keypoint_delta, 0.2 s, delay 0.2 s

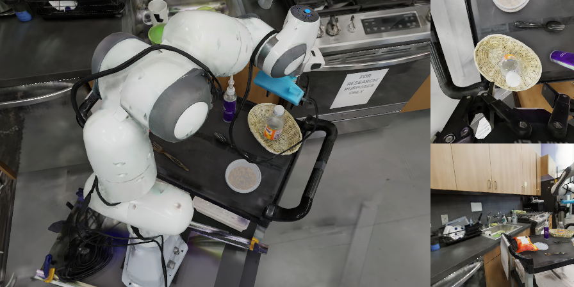R 210 868 668, 0 100 1, -82 -1 57, 84. Camera 1078, 0 86 51, 100 0 0

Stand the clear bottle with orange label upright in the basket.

R501501502502500496502502497
